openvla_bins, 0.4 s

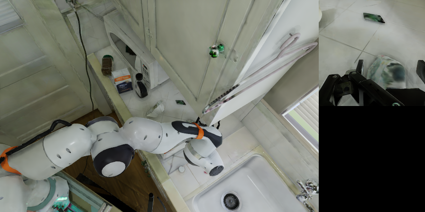R 180 98 1137, -17 -51 84, 98 -19 9, 78. Camera 1084, 0 -45 -89

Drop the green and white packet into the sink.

128 130 136 128 128 128 236
